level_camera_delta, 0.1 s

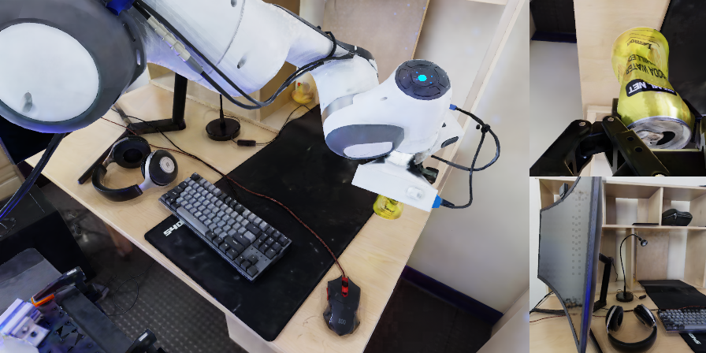R 281 496 545, 23 89 39, -85 -1 53, 55. Camera 638, -1 66 75, 100 2 0

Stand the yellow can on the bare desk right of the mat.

R518507504501506498499
